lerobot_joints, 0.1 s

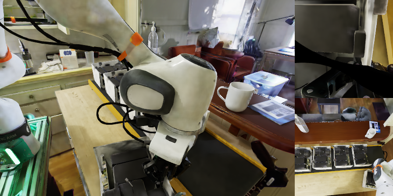R joints -30 22 -8 -112 -2 128 56, 455 -375 78, -13 0 -99, 99 -4 -13, 13. Camera 313 -607 496, 32 81 -49, 94 -35 3
{"j1.pos": -30.3, "j2.pos": 22.1, "j3.pos": -8.1, "j4.pos": -111.7, "j5.pos": -2.4, "j6.pos": 128.2, "j7.pos": 55.8, "grip.pos": 14}

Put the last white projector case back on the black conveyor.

{"j1.pos": -30.3, "j2.pos": 21.8, "j3.pos": -8.1, "j4.pos": -111.9, "j5.pos": -2.5, "j6.pos": 128.1, "j7.pos": 55.8, "grip.pos": 1}
